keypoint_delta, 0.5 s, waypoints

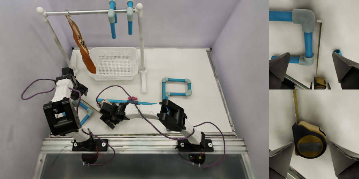R -122 947 315, -35 90 26, 59 -1 80, 73. L -346 884 426, -20 97 13, 54 0 84, 86. Camera 967, 0 87 49, 100 0 0

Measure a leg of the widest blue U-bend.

R500500500526500535474500465 L500500500503500504498500497
